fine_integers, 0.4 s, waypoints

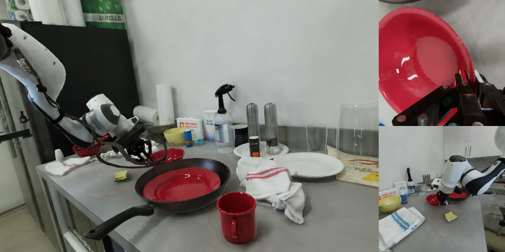R 687 157 39, 41 -23 -88, -78 41 -47, 7. Camera 205 -622 373, 67 71 -21, 70 -70 -14
68722,15720,3936,-14615,24331,-6161,670

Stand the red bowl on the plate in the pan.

68123,14852,10947,-14537,24283,-6028,39
